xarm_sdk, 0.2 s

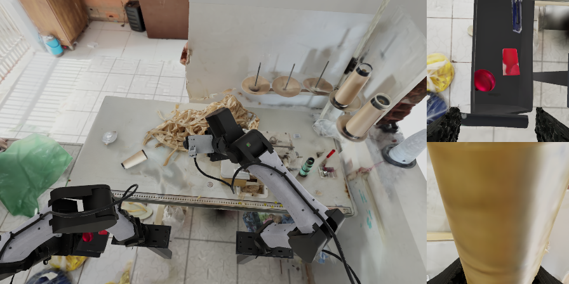R 260 -2 283, 52 38 -77, 78 16 61, 35. L -31 441 90, 45 -1 -89, 3 -100 2, 60. Camera -138 -25 926, 53 1 -85, 7 -100 3
right.set_servo_cartesian([260.2, -1.8, 282.8, 141.7, -12.2, 110.8])
right.set_gripper_position(313)
left.set_servo_cartesian([-31.5, 441.0, 90.2, 178.4, -26.8, 2.3])
left.set_gripper_position(540)

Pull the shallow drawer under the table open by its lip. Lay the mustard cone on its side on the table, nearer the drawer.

right.set_servo_cartesian([259.2, 30.7, 214.8, 157.4, 5.4, 118.4])
right.set_gripper_position(0)
left.set_servo_cartesian([-31.2, 442.4, 89.7, 178.7, -26.8, 2.0])
